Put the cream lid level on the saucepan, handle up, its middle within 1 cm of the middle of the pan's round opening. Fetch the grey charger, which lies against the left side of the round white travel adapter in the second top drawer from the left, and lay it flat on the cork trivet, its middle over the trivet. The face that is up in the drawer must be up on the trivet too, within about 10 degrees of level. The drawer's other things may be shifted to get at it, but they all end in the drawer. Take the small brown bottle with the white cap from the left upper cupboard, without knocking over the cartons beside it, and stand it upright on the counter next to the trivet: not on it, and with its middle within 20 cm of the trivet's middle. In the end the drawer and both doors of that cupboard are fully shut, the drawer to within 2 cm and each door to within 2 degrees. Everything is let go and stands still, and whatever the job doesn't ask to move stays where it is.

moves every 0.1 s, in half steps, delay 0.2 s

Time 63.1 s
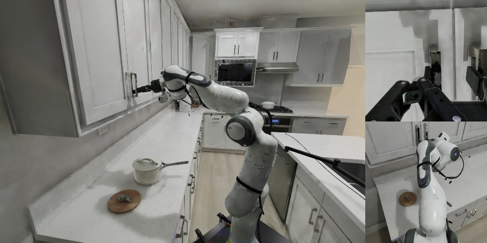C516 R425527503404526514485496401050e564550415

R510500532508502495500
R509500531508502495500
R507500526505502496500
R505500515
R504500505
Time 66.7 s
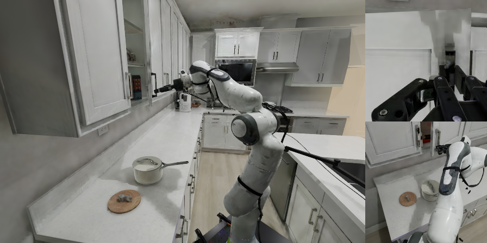C516 R459526512404527498502501400014e573550413

R621500563499476497490
R607502562499474494490
R581502551500476493490
R563502539501480491490
R538502522501486491490
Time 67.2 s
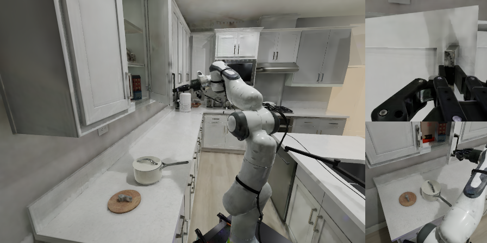C516 R484526524404524488513500401015e573551422

R524502510501492491490
R515502502501496491490
R512502500501496491490
R510502499501496491490
R511502497501498491490
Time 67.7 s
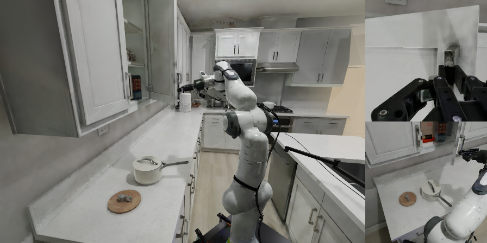C516 R489526528405524482519501402015e571553431

R511502497500498493490
R509502496500498493490
R508502495500498493490
R508502495500498493490
R506502494499498494490
